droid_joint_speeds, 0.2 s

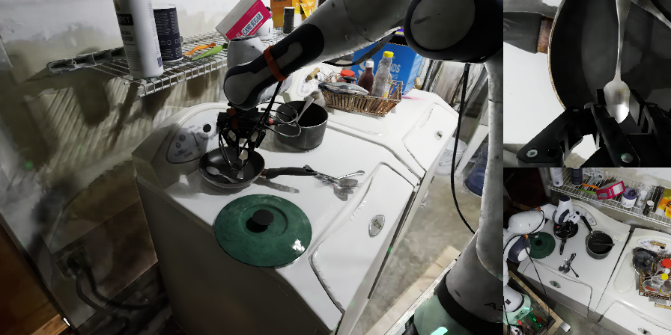R joints 4 22 4 -105 -4 129 52, 637 86 47, 0 -1 -100, 65 76 0, 31. Camera 13 533 548, 64 -50 -58, -60 -80 2

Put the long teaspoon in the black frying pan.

[0.00, 0.04, 0.00, -0.03, -0.01, 0.07, 0.00, 1.00]
